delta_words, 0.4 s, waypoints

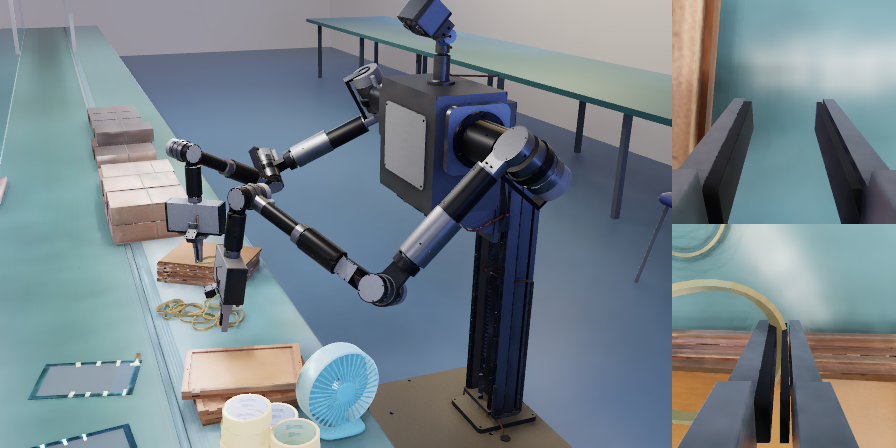R -370 794 1902, 0 100 0, -98 0 21, 2. L -252 797 1533, -15 99 -6, -29 1 96, 25. Base. Head 0 49. Camera 894, 0 34 94, 100 0 0

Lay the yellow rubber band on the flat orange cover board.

R left 22 down 9 away 112 tipnear 1 close 2 L right 0 open 1 B500500500
